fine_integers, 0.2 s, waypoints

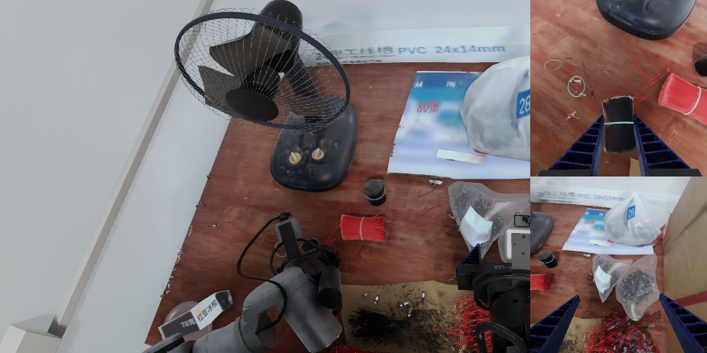R 435 -214 225, 79 14 -59, 18 -98 1, 103. L 401 160 66, 54 35 -77, 54 -84 1, 38. Camera 174 -180 984, 35 46 -82, 31 -88 -36
43534,-21416,22548,-27335,-2559,-13805,10340,40071,16033,6577,-26723,-7922,-9736,3763

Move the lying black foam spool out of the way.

43534,-21416,22548,-27334,-2559,-13805,10340,41106,13377,7173,-27366,-6594,-9971,0
